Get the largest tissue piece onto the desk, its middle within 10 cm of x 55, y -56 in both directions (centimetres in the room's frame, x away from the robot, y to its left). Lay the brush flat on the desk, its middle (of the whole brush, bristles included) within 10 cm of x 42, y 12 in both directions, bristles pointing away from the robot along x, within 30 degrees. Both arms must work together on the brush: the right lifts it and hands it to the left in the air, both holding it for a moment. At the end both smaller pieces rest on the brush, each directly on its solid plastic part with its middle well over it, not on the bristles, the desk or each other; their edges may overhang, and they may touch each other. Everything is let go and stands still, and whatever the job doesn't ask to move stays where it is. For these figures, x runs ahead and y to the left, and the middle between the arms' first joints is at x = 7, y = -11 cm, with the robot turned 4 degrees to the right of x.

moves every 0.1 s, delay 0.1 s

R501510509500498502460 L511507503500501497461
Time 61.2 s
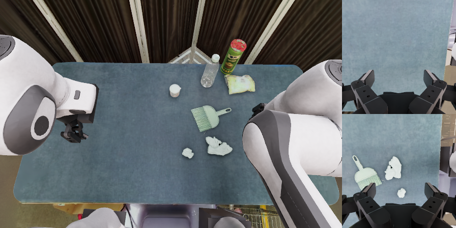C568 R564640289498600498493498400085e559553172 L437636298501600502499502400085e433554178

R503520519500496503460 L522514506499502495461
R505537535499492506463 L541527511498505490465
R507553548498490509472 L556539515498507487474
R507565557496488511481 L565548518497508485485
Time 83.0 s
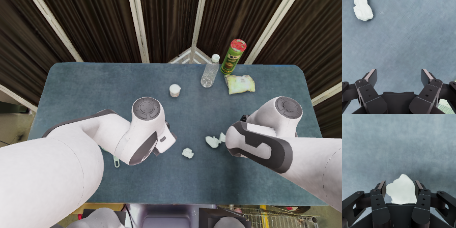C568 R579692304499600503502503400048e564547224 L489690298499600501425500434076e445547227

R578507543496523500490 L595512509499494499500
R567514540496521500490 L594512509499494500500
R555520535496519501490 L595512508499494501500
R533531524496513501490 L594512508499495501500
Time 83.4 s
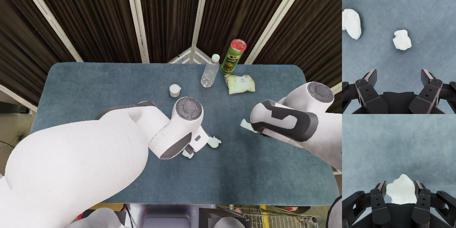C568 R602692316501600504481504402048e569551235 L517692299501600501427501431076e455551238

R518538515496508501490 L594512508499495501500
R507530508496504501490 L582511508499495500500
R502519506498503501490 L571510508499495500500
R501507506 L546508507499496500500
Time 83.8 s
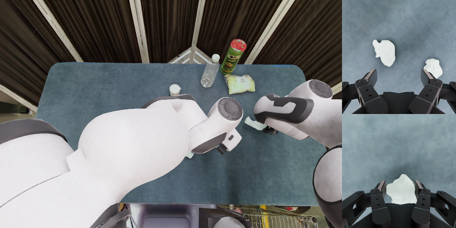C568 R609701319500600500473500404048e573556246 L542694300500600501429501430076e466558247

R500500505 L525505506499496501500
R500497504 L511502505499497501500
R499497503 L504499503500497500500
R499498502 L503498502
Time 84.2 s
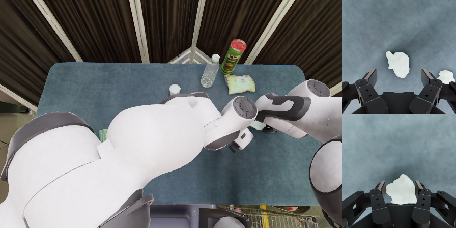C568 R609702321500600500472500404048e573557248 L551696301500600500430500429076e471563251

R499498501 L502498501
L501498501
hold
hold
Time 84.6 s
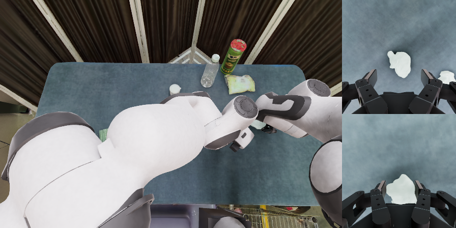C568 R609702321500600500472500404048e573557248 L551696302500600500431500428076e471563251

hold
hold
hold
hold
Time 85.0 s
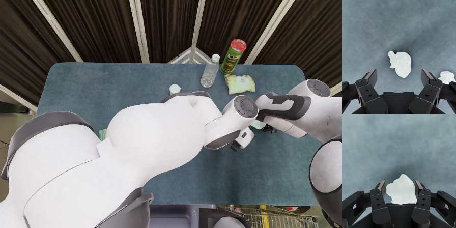C568 R609702321500600500472500404048e573557248 L551695302500600500431500427076e471563251

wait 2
L499509499500499500500
L499519499500498500500
L499528498500497500500
L500534499500496500500
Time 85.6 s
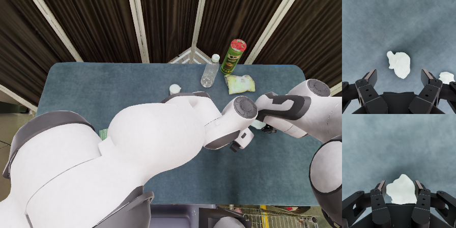C568 R609702321500600500471500404048e573557248 L551697301499600500432499427076e471564252

L501532501501497499500
L502527503
L503521504
L505516505
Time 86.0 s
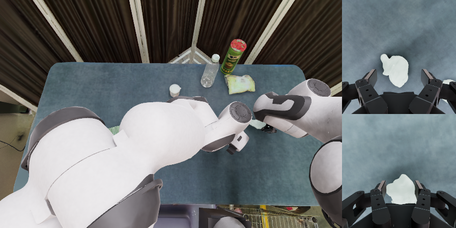C568 R609702321500600500471500404048e573557248 L549706300498600498434497425076e474567255

R498508498 L505510505
R497515498 L506506505
R497518498 L506504505
R499521499 L505503505
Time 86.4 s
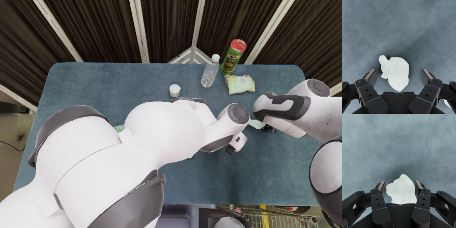C568 R609702321499600500472500404048e573557248 L549709300499600498434497425076e475569256

R501522500 L505503504
R503522502 L505503504
R504518503 L504503503501500499460
R504514504 L503502502501500499460
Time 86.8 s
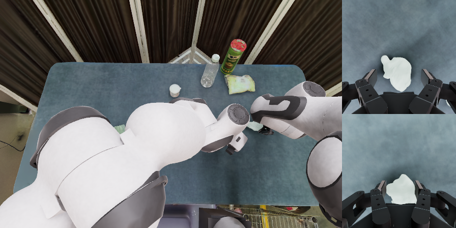C568 R607706320499600498471498404048e574559250 L550709301499600499434499425074e475569256

R505511505502499498525 L501501501500499499460
R505509505502499498525 L500501501500499500460
R505508505502499499525 L500500500500500500460
R504509504502499499518 L500500499499500500460
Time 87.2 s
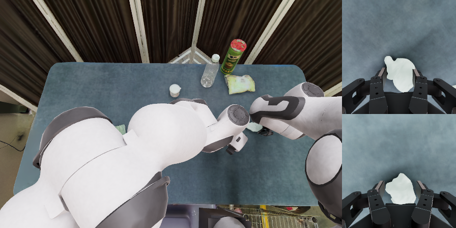C568 R607707320499600499471498404059e574559251 L551709302500600500435500424043e476570256

R504508503501499499509 L499485499499500500460
R503507502 L499470499499500500460
R502488502 L493453498
R502469503 L485440496
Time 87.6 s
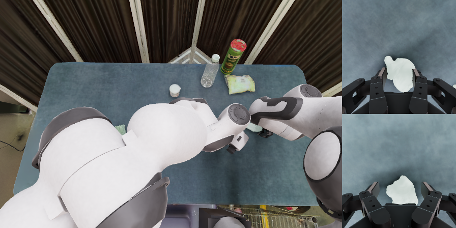C568 R608709320500600500471500404073e574560252 L552707302501600501435501424043e475568255

R495452500 L463446494
R488440493 L441458492
R467447482498501500493 L416474489498502501490
R448459471498504500493 L400486486498502501490
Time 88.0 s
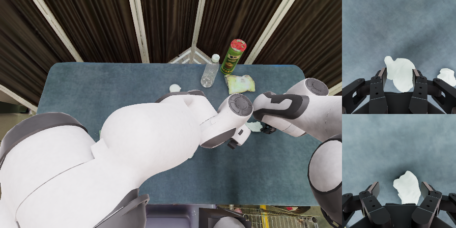C568 R607698323500600502472502404070e572556246 L543693305500600501436501423043e467560249

R426476459498505500500 L394490485
R413488452497506500500 L394491484
R408493449498506500500 L395490485
R409494451499506499500 L397488485
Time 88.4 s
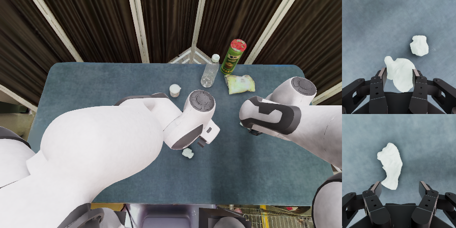C568 R588695317499600500468500405066e566551237 L518693304500600499436499423043e457553243

R412494452500506498500 L398488486
R414493453501506498500 L399488486
R416493455502506498500 L400489486
R417494455502506498500 L401490486
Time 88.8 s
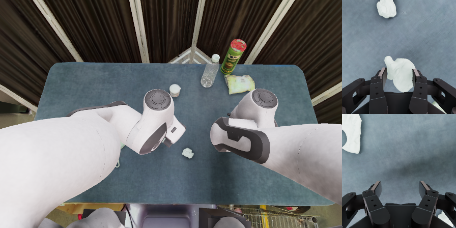C568 R559696306499600498464498407066e560548229 L489692303499600499436499423043e446548234

R419495456501506499500 L403491486
R420495457501507499500 L406492486
R432496463501507499500 L420498486
R444496468501506499500 L433503487
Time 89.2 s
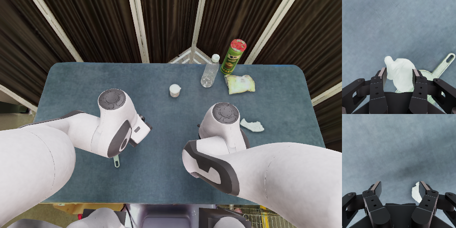C568 R533696295499600499460498408066e555547223 L460691303500600499437499423043e439546226

R469496478501505499500 L457516488501503500490
R488496486501504499500 L474527489501504501490
R501495492501504499500 L488524490500504501490
R505495493501503499500 L494519492499504501490
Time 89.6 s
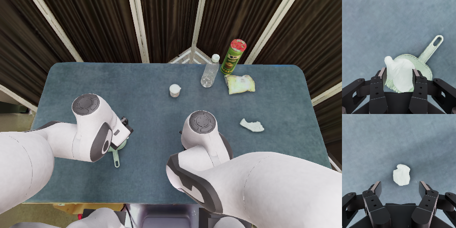C568 R520696290500600499458499409066e552547222 L447694301501600501437501422043e436546226

R506495493501503499500 L495511494499503501490
R506495493 L496505496500503500490
R505496494 L496502497500503500490
R504496495 L497501497500503500490
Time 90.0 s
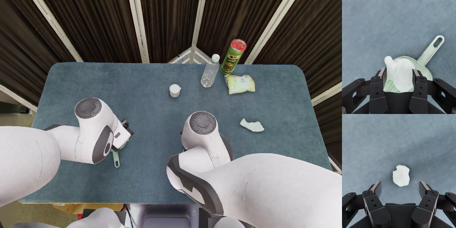C568 R521696289500600499456499410066e552547221 L446698300500600500436500423043e437547230

R502497497 L496501496
R501499498 L497501496
L498501496
L500500497
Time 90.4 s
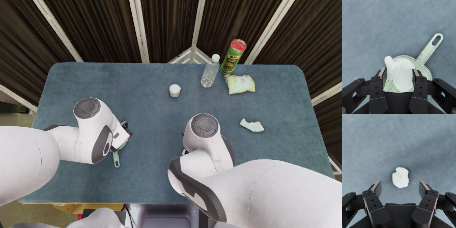C568 R522694288500600500455500411066e553546218 L445698300500600500435500424043e437547230

L501500498
hold
hold
hold
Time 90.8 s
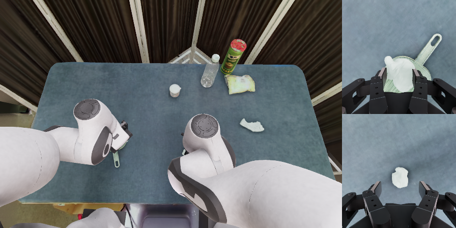C568 R522694288500600500455500411066e553546218 L445698300500600500434500425043e437547230

hold
hold
hold
R499511501500499500500 L499507498
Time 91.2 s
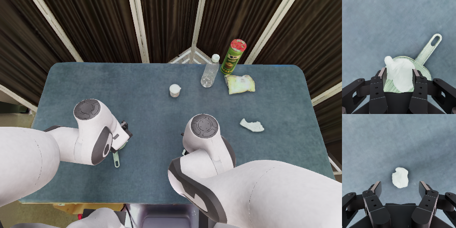C568 R522694288500600500456500410066e553546218 L445698300500600500434500425043e437547230

R499520501 L498515497
R499529501 L498520496
R499535501500499501500 L498522496
R500533502 L498521498
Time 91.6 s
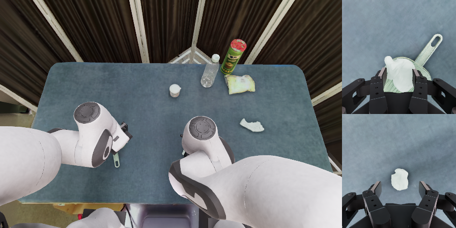C568 R522698287501600500457501410066e552547223 L445701299500600501434501424043e437547232

R500529503 L499520500
R499523505 L499515502
R498518507 L500511502
R497512508 L500507503
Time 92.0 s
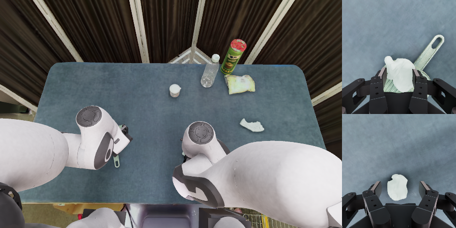C568 R523707286501600499457500410066e550550232 L444705297500600500435500424043e438548237

R497507508 L501505504
R496504507 L501504504
R496502507 L501504504
R496501506 L501503504499501500526
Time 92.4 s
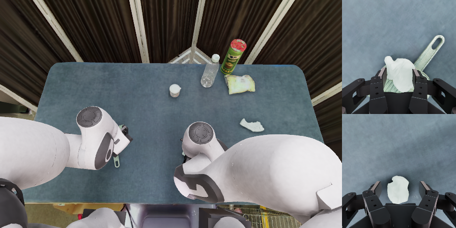C568 R523708286501600499457500410066e550551235 L444705298500600500435500424043e438549238

R496501506 L501503504499501500526
R497502505501500501460 L501502503500500500526
R498502503500499501460 L500501501500500500518
R499502502500499501460 L500500500500500500509
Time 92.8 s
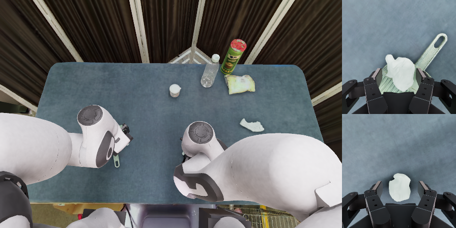C568 R522708288500600500457500410057e550551235 L444706299500600500434500425064e438549239

R500501501500500500460
R501500500500500500460 L500483499
R501500500500500500466 L500467499
R501484500500500500470 L494450497500499500500
